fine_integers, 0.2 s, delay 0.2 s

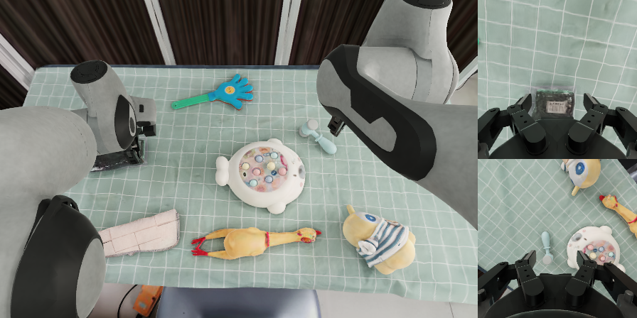R 587 -239 240, 0 0 -100, -69 72 0, 68. L 587 295 62, 0 0 -100, -98 -18 0, 85. Camera 210 -11 854, 40 2 -91, 5 -100 -1
58688,-23876,23951,11714,-29136,-12,6797,58726,29539,6155,-24054,20118,2,8462

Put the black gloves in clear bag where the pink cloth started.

58697,-23857,23944,11711,-29130,-9,6795,58988,29588,6097,-24111,20102,0,8480
